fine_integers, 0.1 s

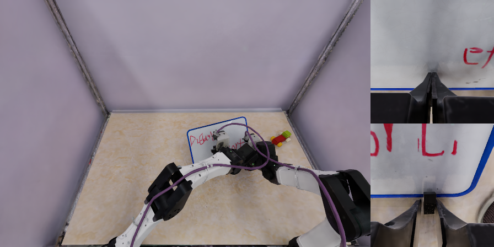R 389 -214 28, 71 21 -67, 28 -96 0, 16. L 380 -68 69, 74 22 -64, 27 -96 -1, 0. Camera -46 72 813, 66 1 -75, 0 -100 -1
38886,-21400,2826,-27391,-3920,-12196,1590,37953,-6815,6896,-27084,-3691,-12757,0

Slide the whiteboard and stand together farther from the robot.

39864,-20996,3121,-27573,-3442,-12279,1152,39634,-6079,6609,-27412,-3291,-13149,0
